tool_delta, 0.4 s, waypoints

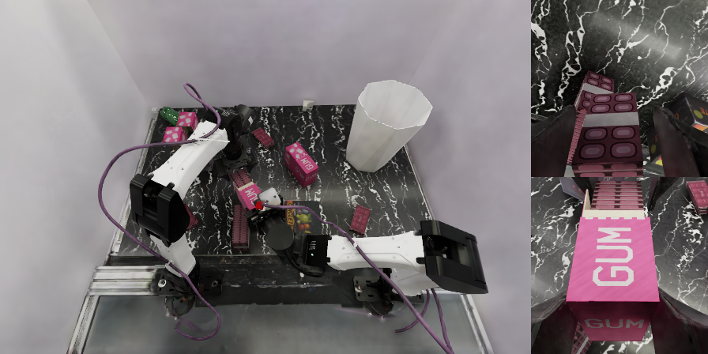R -42 650 295, -49 15 86, 87 -1 49, 54. L -106 676 423, -9 97 21, 91 0 41, 66. Camera 850, -2 86 51, 100 2 0

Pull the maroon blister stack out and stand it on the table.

R500500500500500500460 L494497488502523492501
